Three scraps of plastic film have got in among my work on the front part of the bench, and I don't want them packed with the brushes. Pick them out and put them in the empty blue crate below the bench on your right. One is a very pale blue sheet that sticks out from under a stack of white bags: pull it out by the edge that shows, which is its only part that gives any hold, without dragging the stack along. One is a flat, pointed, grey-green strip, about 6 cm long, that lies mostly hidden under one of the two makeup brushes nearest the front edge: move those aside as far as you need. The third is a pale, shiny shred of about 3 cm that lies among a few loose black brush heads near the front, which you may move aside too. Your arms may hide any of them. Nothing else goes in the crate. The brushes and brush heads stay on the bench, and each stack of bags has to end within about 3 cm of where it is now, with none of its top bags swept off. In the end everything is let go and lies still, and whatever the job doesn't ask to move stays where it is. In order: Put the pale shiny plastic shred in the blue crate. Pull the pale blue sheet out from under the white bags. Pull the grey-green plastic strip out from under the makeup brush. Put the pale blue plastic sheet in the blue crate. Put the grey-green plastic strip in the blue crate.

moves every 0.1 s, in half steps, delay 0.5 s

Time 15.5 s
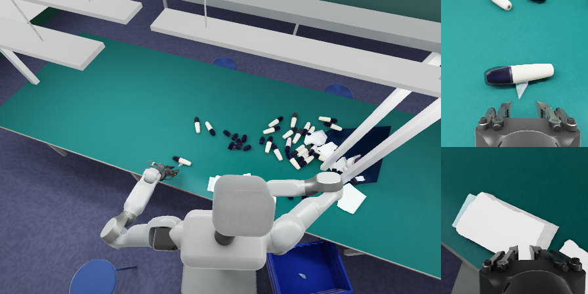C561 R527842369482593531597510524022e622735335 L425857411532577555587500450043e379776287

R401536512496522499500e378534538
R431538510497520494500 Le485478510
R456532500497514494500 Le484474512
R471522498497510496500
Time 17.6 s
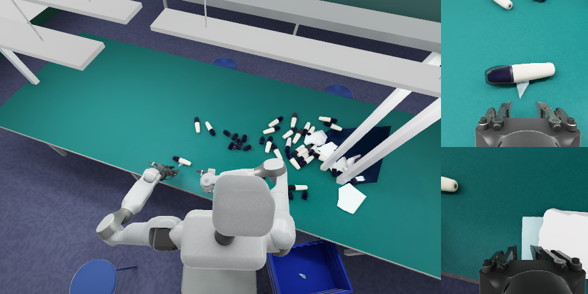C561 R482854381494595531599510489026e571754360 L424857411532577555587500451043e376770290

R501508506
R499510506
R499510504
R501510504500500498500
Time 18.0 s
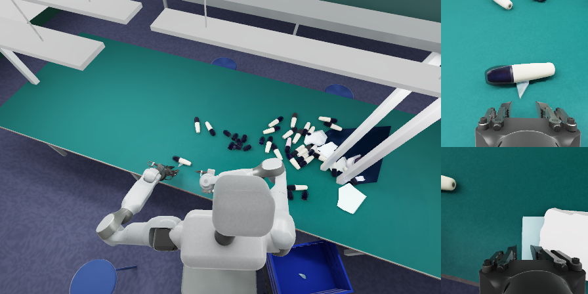C561 R482856381495595532599509489026e570754360 L424857411532577555587500451043e376770290

R501510504
R499510504
R500510502
R500510502
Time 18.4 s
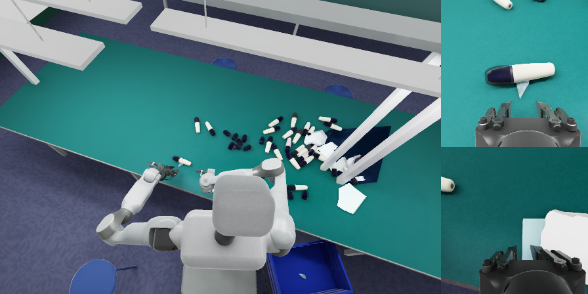C561 R482857382495595532599509488026e570754360 L424857411532577555587500451043e376770290

R501510504
R501510504500500498500
R500510502
R498508500
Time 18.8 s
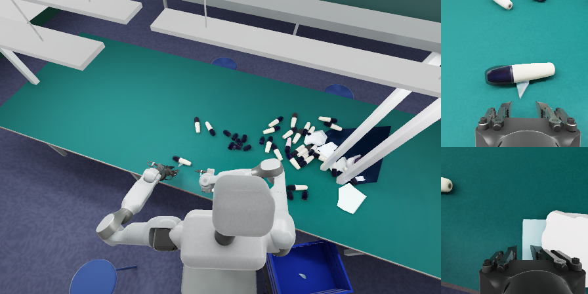C561 R482859383495595532599509488026e569755360 L424857411532577555587500451043e376770290

R500508498
R500510498
R500510500
R500508500
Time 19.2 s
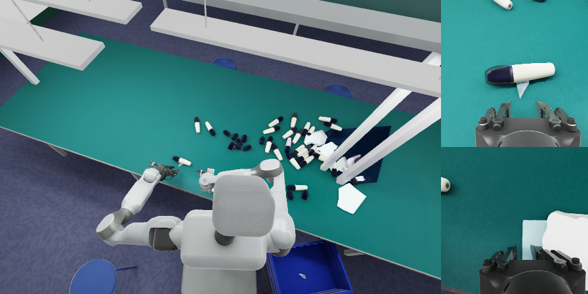C561 R482861384496595532599508488026e568756360 L424857411532577555587500451043e376770290

R500508500e503516493
R500510500e503518492
R500500500
R500500500
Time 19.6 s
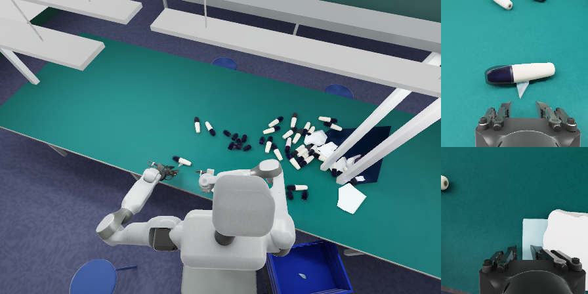C561 R482862384496595532599508488026e567757359 L424857411532577555587500451043e376770290

hold
hold
R500502500500500500473
R500502500500500500473
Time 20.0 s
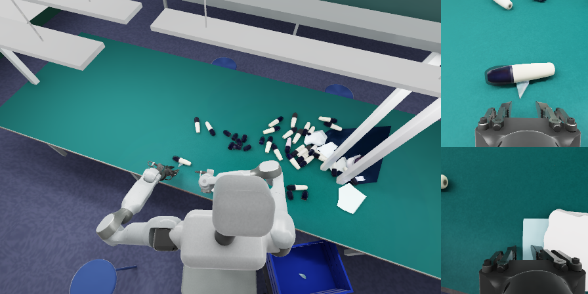C561 R482863384497595532599508488028e568758359 L424857411532577555587500451043e376770290

R498502500500500500483
R500500500500500500493
R500500500500500500493
R500500500500500500493
R492498501501498504493
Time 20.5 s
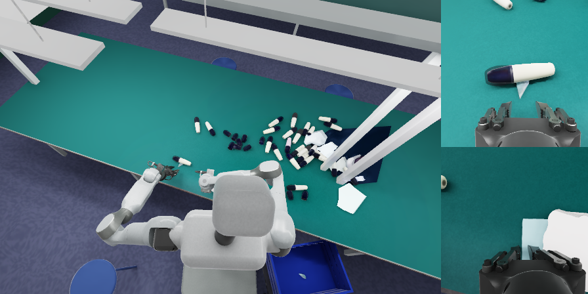C561 R482863384497595532599507488009e568758359 L424857411532577555587500451043e376770290

R486498502501498506493
R482496503501498506493
R476494503501496508493
R486496502501498506493
hold
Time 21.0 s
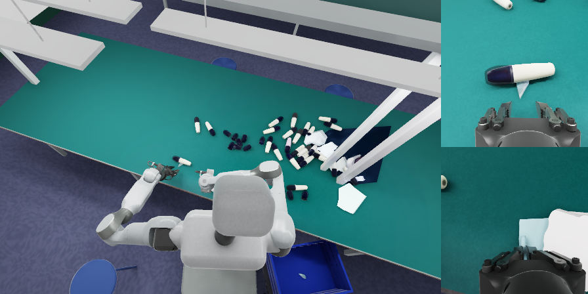C561 R481863384496595532599509489009e568759358 L424857411532577555587500451043e376770290

hold
hold
hold
hold
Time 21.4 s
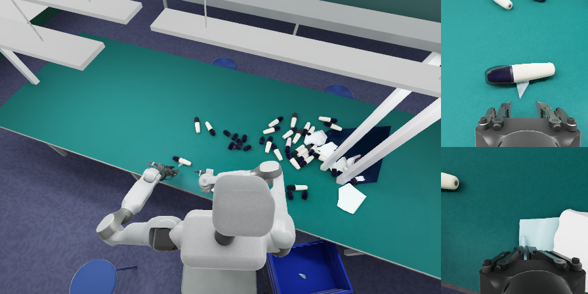C561 R477862385491594532599513491009e568759358 L424857411532577555587500451043e376770290

hold
R486498502501498504492
R470496504501496508493
R452494507502494514493
R443492510503494518492
R439492511503492520493e500528488
R439492511503492520492e500530486
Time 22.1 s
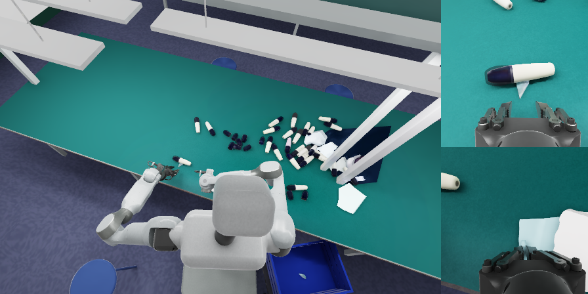C561 R477862385490594532599514491009e568759358 L424857411532577555587500451043e376770290

R444488506501494518492
R449478509503492518492
R461452510504488514492
R479434507505486507492
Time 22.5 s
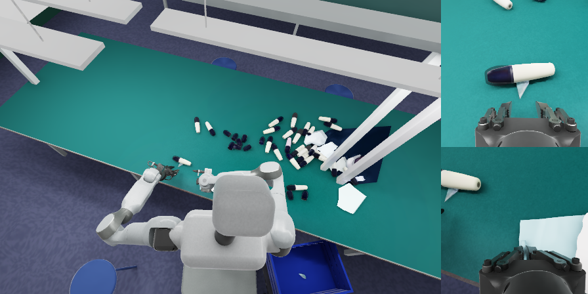C561 R467860386478592533597525496009e568761357 L424857411532577555587500451043e376770290

R499412508507484503492e530466510
R519406505508484499493e540458510
R547408505507484493493
R565412503506484489493
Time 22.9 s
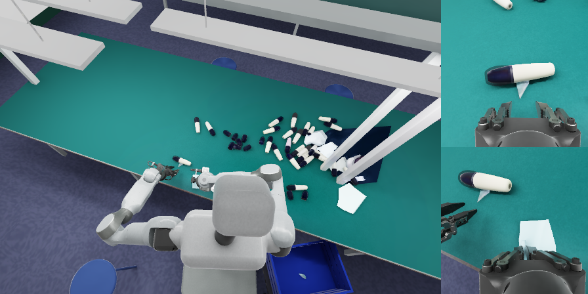C561 R455856387463587532592538504009e570762356 L424857411532577555587500451043e376770290

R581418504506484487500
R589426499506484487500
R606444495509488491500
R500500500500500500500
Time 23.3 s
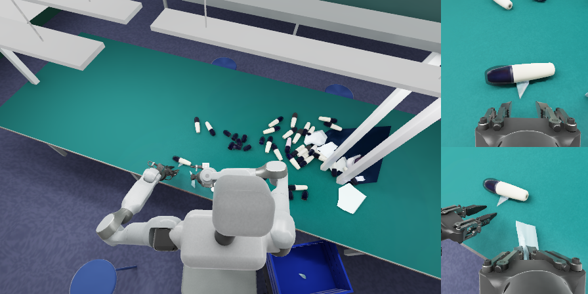C561 R457841387460586531592537515004e575756358 L424857411532577555587500451043e376770290

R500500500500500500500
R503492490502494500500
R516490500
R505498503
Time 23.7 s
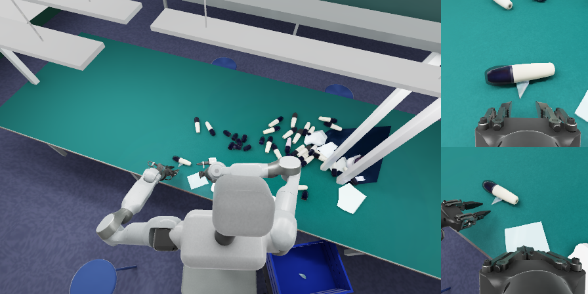C561 R472826386464588530592529527000e587745358 L424857411532577555587500451043e376770290

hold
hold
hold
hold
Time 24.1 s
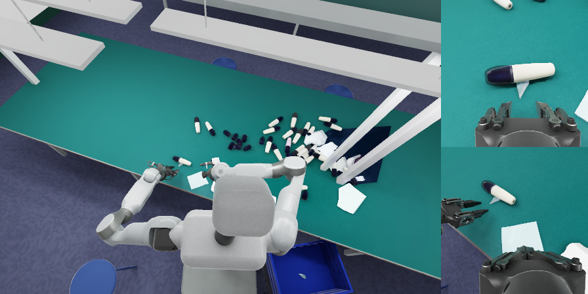C561 R475824385463588530592528529000e591743357 L424857411532577555587500451043e376770290

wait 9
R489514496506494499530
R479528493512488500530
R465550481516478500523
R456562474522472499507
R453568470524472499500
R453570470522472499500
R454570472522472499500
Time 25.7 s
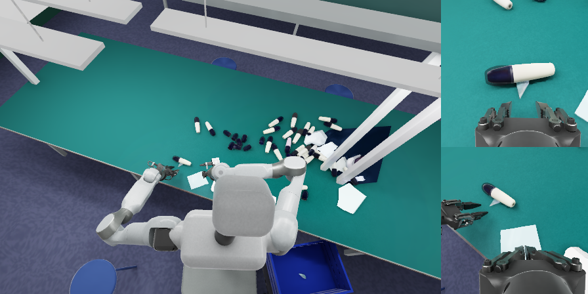C561 R473826386462586534590526534023e590744357 L424857411532577555587500451043e376770290

R456568478524472499500
R461566481518478499500
R464564489514484500500
R471554498506492499500e472546488
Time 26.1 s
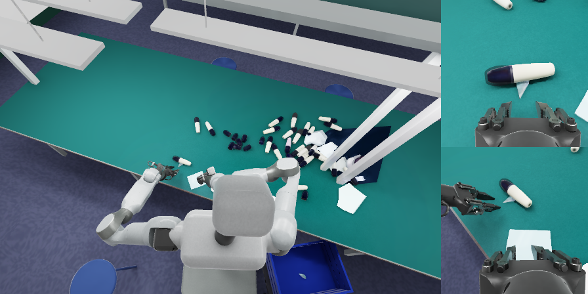C561 R464838383455579541581518556029e584749358 L424857411532577555587500451043e376770290

R478548499e480546485
R482530503
R486520502
R490508501
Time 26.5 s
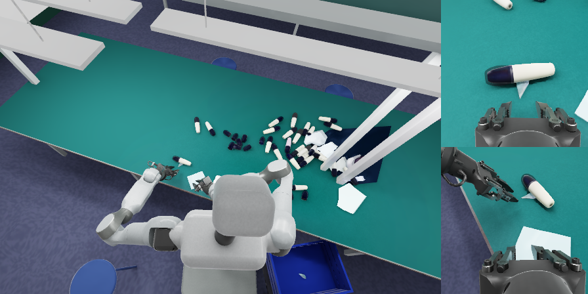C561 R456850381447572545571508570029e577756358 L424857411532577555587500451043e376770290

R494502499e499512494
R496500499e501510494
hold
hold
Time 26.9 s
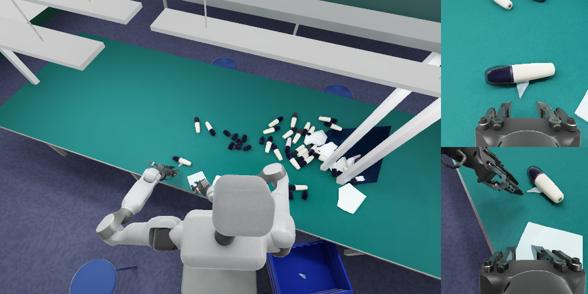C561 R453857382448573544570508571029e574761356 L424857411532577555587500451043e376770290

hold
hold
R496502503
R495504505
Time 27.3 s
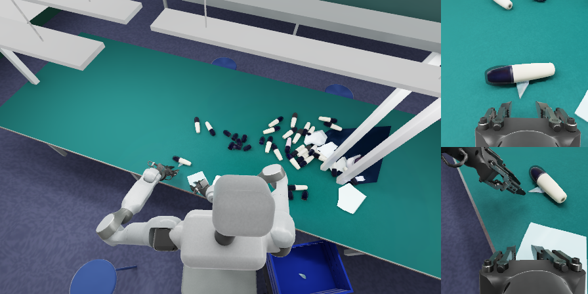C561 R452857382447573544570508571029e574763356 L424857411532577555587500451043e376770290

R493504505
R492504501e501518490
R490504503e502522488
R492506503
R495506507
R494504503
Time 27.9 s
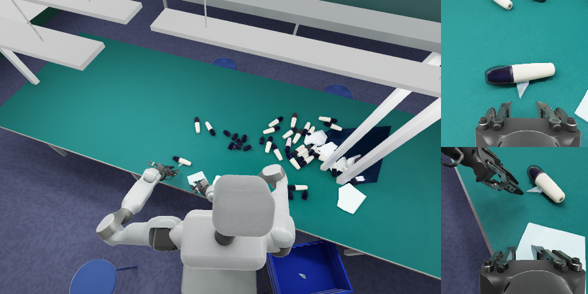C561 R452858383448573544571508570029e573764355 L424857411532577555587500451043e376770290

R490504501
R488504504e498520488
R490504503e500522486
R492504501
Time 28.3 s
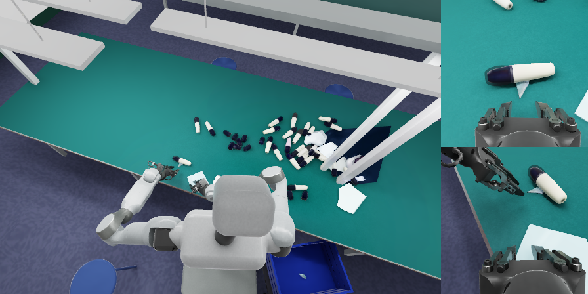C561 R451859384448573544571508570029e573766354 L424857411532577555587500451043e376770290

R496508503
R497508505
R494508499
R496506499e502518488
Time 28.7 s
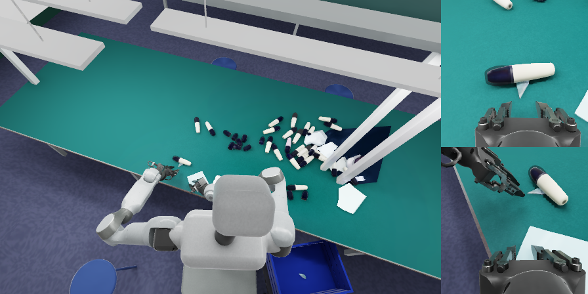C561 R449859385447573544570508571029e572768353 L424857411532577555587500451043e376770290

R495506497e504522485
R499508496
R502510500
R500508500
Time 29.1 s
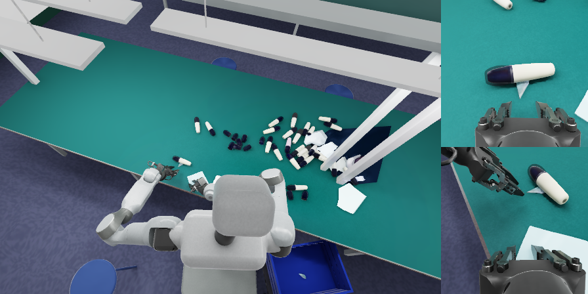C561 R449861386448573544571508570029e572770352 L424857411532577555587500451043e376770290

R500510500
R500500500
R500500500
hold
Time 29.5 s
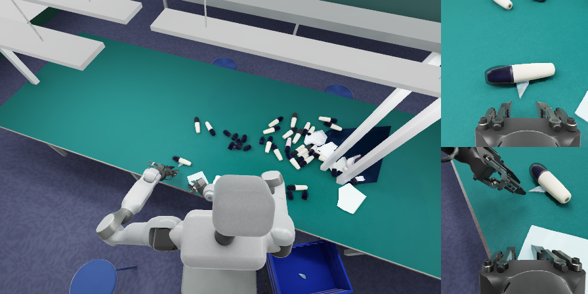C561 R448862385447573544570508571029e572772350 L424857411532577555587500451043e376770290

hold
R500502500500500500470
R500502500500500500470
R497500496500498500482
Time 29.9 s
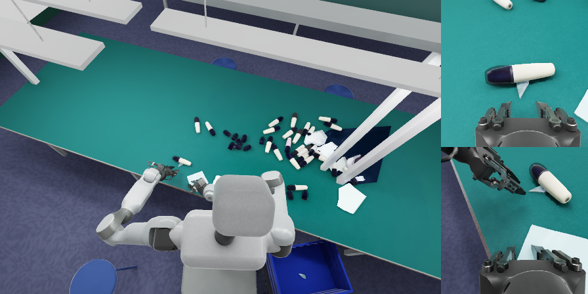C561 R448862386447573544570508571029e572772350 L424857411532577555587500451043e376770290

R499500496500500500493
R498500498500500500493
R498498498500500500493
hold
hold
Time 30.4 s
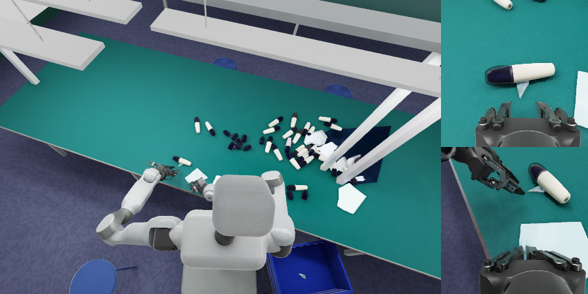C561 R448862386447573544570508571008e572772350 L424857411532577555587500451043e376770290

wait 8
R502488500
R504478501
R507460505
R511450506
R511444506e528490500
R513444508e528490498
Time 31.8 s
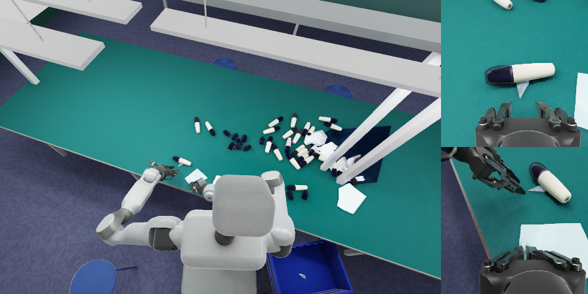C561 R448862385448573544570508571008e572772350 L424857411532577555587500451043e376770290

R522442509
R527440506
R536436509
R540438510
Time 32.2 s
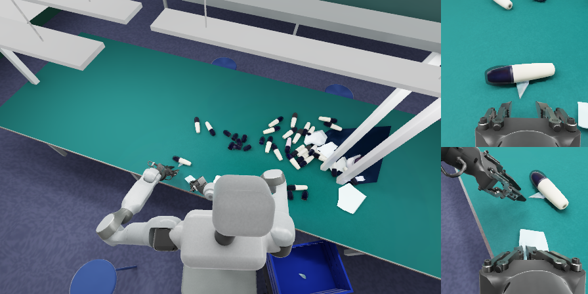C561 R449853385448573543570508571008e575769351 L424857411532577555587500451043e376770290

R538446511
R532454512
R523468509
R517478508
